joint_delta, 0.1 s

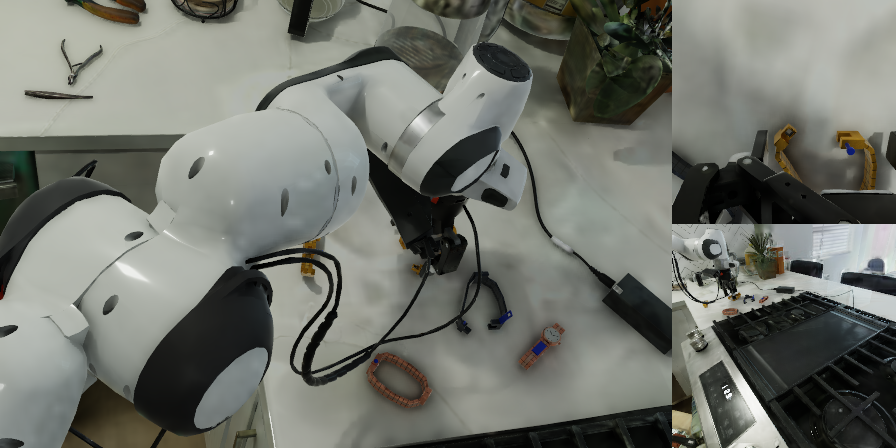R joints 5 42 -9 -72 7 114 21, 745 -9 13, -1 0 -100, 43 90 0, 87. Camera 75 -217 869, 56 28 -78, 64 -74 20

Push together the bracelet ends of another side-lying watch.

R505506500505501507506478
